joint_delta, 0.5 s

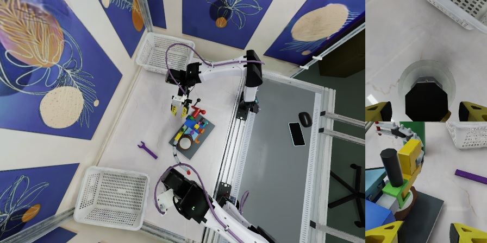R joints 14 111 92 -48 -65 -65, 374 -57 193, -7 92 -39, 100 6 -2, 31. L joints -17 82 80 -74 -27 -63, 293 290 207, 33 37 -87, 75 -66 0, 51. Camera 293 115 847, 8 -22 -97, -95 -31 -1

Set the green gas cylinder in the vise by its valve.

R500500500500500500501 L512514499511503495499
